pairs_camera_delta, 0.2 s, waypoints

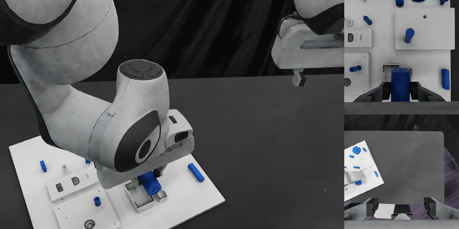R 258 -61 621, -2 69 72, 100 -4 6, 78. L -51 130 779, -1 71 70, 88 -33 35, 31. Camera 706, 0 -71 -70

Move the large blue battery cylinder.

R: grip=+1 | L: position x=-19 y=+8 z=-6 rotation rx=+0.1 ry=+0.1 rz=-0.1 grip=-5
